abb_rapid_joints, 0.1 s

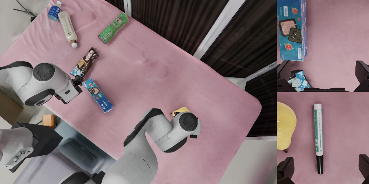R joints -1 19 -10 -125 4 143 1, 547 -362 99, -2 -1 -100, -87 -50 2, 85. L joints -7 -14 -8 -155 -2 142 43, 387 145 171, 2 2 -100, -98 22 -2, 85. Camera 401 -252 1200, 16 13 -98, 61 -79 0
T_ROB_R: MoveAbsJ [-0.8,19.0,-10.2,-124.9,4.1,142.9,1.3], vmax, fine, tool0;
T_ROB_R: g_MoveTo 85.0;
T_ROB_L: MoveAbsJ [-7.4,-14.3,-8.4,-155.2,-1.6,142.0,43.1], vmax, fine, tool0;
T_ROB_L: g_MoveTo 84.7;

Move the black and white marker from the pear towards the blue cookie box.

T_ROB_R: MoveAbsJ [-1.5,21.1,-9.6,-123.2,5.2,143.5,-0.1], vmax, fine, tool0;
T_ROB_L: MoveAbsJ [-7.8,-16.0,-7.7,-155.6,-3.4,139.9,45.2], vmax, fine, tool0;
T_ROB_L: g_MoveTo 85.0;
